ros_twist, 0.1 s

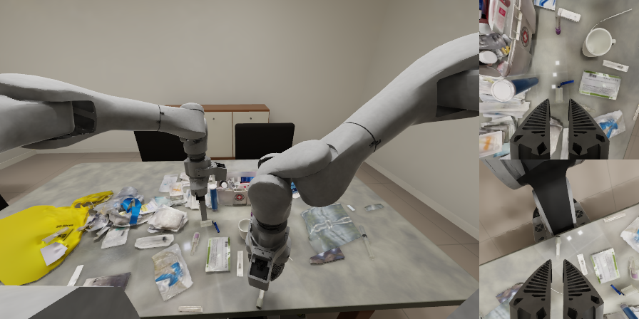R 45 -45 74, 13 -5 -99, 33 94 0, 28. L 275 164 74, -1 1 -100, -97 -25 0, 48. Base. Camera -242 26 574, 89 0 -46, 0 -100 0

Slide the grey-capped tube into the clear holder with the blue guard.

right_twist: {linear: {x: 0.009, y: -0.019, z: -0.050}, angular: {x: -0.02, y: 0.00, z: -0.02}}
right_gripper: {position: 0.028}
left_twist: {linear: {x: 0.020, y: -0.016, z: -0.028}, angular: {x: -0.04, y: -0.05, z: -0.03}}
left_gripper: {position: 0.050}
cmd_vel: {linear: {x: 0.000, y: 0.000}, angular: {z: 0.00}}
